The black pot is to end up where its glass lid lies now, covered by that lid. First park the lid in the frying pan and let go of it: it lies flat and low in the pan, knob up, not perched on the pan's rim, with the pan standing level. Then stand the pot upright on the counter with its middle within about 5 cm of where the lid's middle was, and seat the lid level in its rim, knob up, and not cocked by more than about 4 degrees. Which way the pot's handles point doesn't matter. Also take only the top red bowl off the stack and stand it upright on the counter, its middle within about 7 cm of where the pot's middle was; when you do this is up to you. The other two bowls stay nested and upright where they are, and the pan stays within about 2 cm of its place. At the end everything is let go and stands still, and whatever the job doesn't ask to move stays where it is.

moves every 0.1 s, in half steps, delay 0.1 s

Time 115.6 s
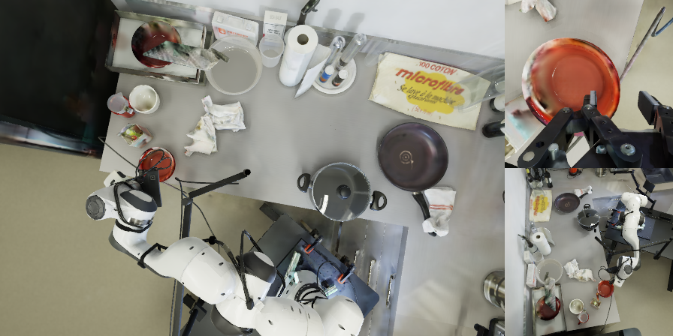C587 R391748249507598519502519402047e489663175

R488558508499498502491
R488548508
R486530507
R486514507
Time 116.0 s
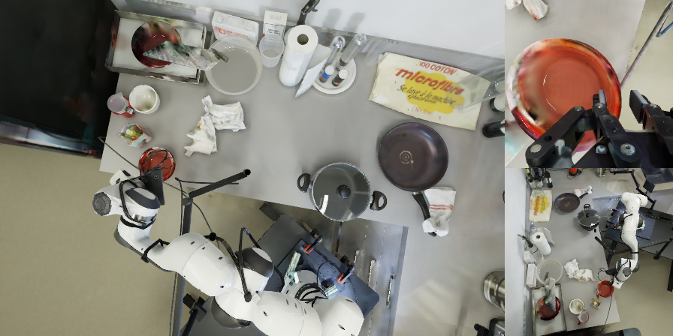C587 R391757249508598518502517402033e487669176

R486502507502498505500
R486498507502498505500
R487500505502498505500
R488502503
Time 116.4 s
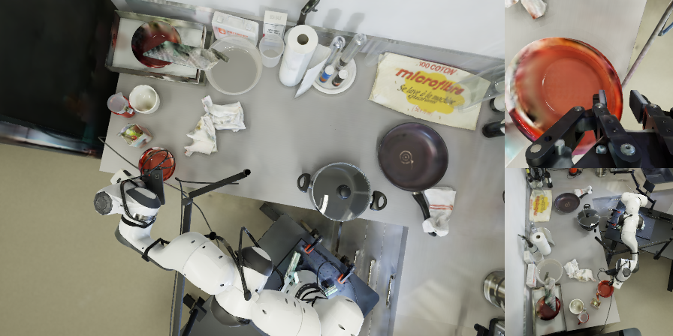C587 R391757250508598518502518402033e487670176

R489504504
R493504501
R496502500
hold
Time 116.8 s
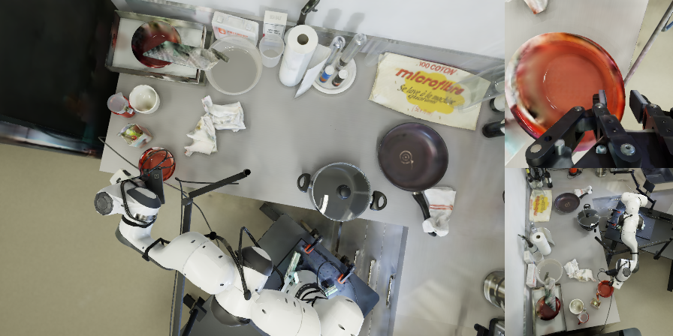C587 R389758250506598519502519402033e487671176

hold
hold
hold
R499498497500498500466
R501496498500498500466
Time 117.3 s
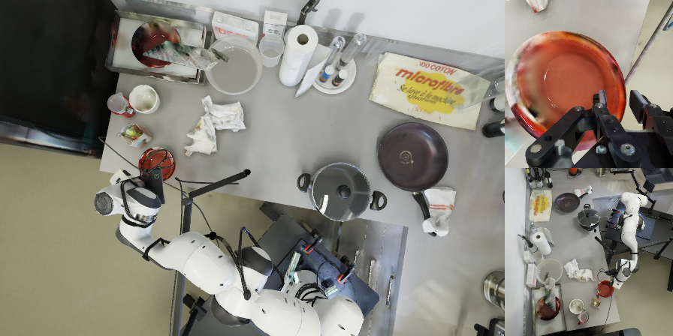C587 R389758250506598519502519402032e487671176

R501496498500500500469
R503496499498500499479
R503496497498500499490
R503498497
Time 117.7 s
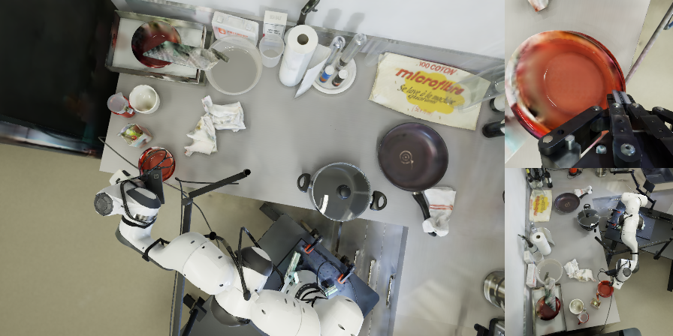C587 R389758251505598519502519402003e487671176

R503498497
R503498497
R503484497
R503470497
R503444497
R506418496
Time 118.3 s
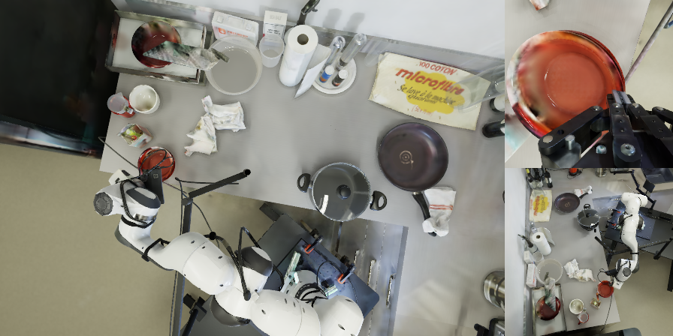C587 R388756251505598519503519402003e487670176

R509404495
R510400493
R512428492
R512458492
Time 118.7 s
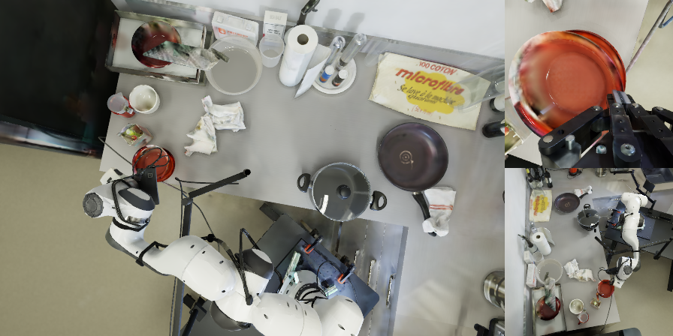C587 R388745251504598519503519402003e488667175

R512482492
R511496494
R511496494
R511496494
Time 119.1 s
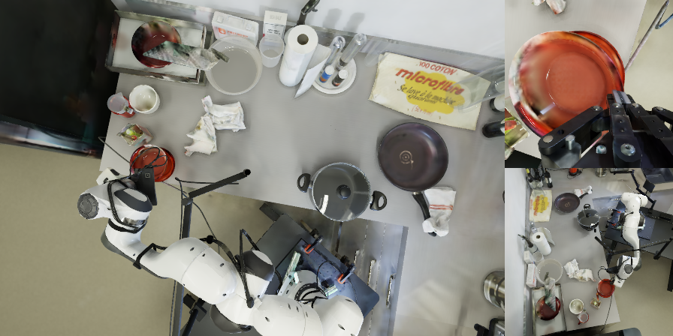C587 R388741251504598519503519402003e488665175

R509496495
R506494496
R505494498
R503494497
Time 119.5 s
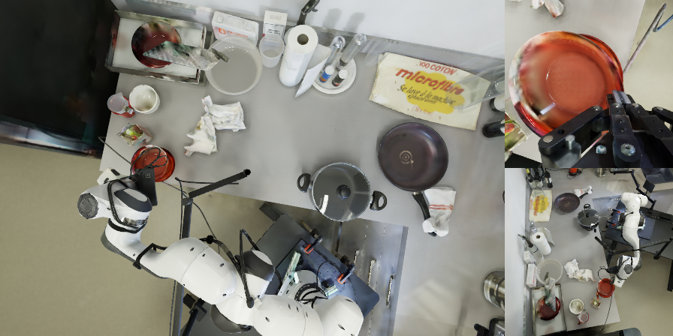C587 R389742250506598519503519402003e488665175

R503496499
hold
hold
hold
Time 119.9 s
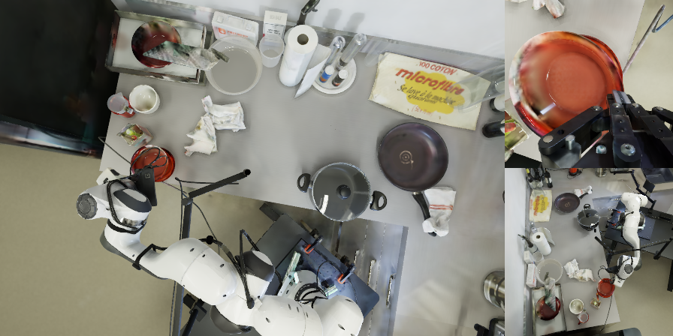C587 R389741250506598519503518402003e488665175

hold
hold
hold
hold
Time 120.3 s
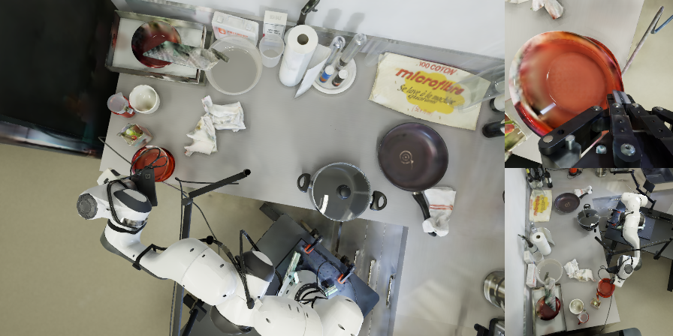C587 R389741250506598518503518402003e488664175

hold
R499472497
R499446493
R500406470500506500497
R500376445500510500497
R502356422500514500497
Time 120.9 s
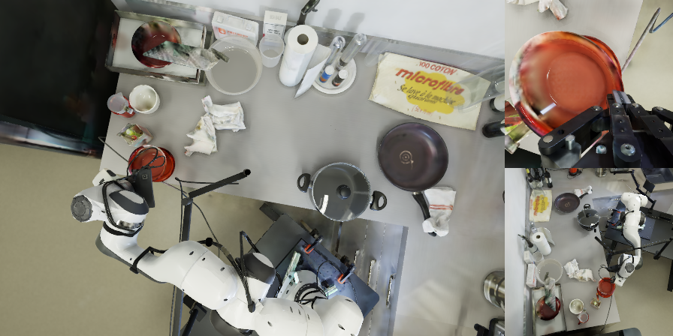C587 R389733249506598519502519402003e489661173

R507346407498516499497
R517348398498518499497
R525354400498518499497
R537362398498520499497
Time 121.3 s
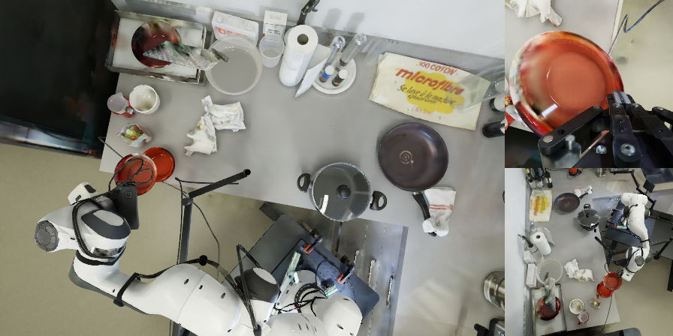C587 R388710237506598520496520402003e491647167

R546368398496520498497
R563378394496520498497
R575386391498520499497
R594402388498520499497
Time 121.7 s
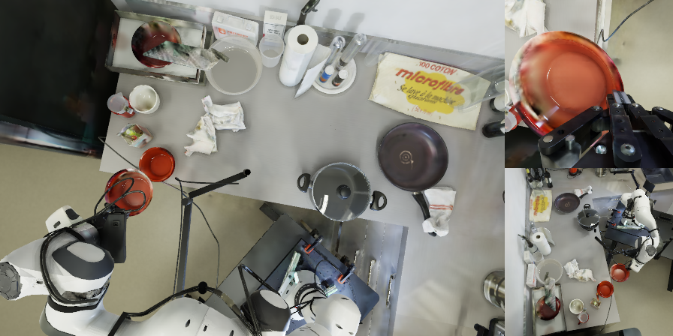C587 R394689222508598518488519403003e498633159

R610414385498520499497
R632436386498520499497
R646454388500520500497
R662474402499520502497
